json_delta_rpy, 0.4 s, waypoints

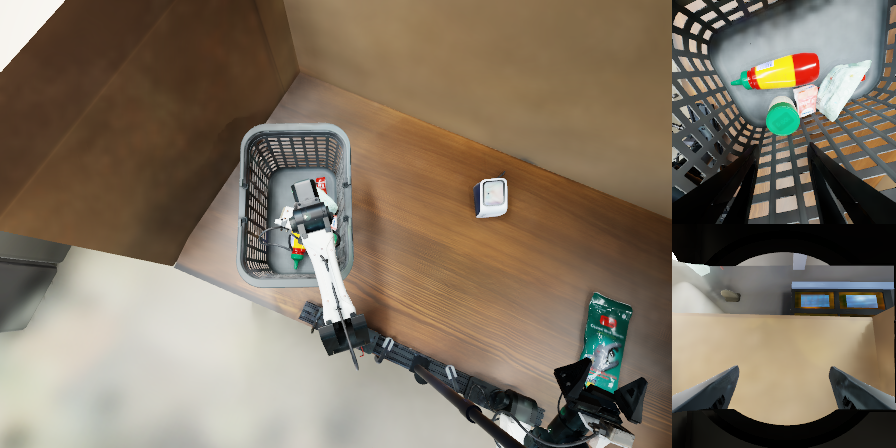R 169 -237 448, 81 7 58, 6 -100 4, 103. L 223 438 210, 5 3 -100, 99 10 5, 50. Camera 92 328 1199, 17 7 -98, 41 -91 0

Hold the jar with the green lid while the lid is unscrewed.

{"right": {"position": {"x": -0.2, "y": -0.2, "z": 0.2}, "rotation": {"roll": 0.0, "pitch": -0.1, "yaw": -0.1}}, "left": {"position": {"x": 3.1, "y": -20.2, "z": -66.1}, "rotation": {"roll": -2.6, "pitch": 3.0, "yaw": 17.8}, "grip": 0.84}}
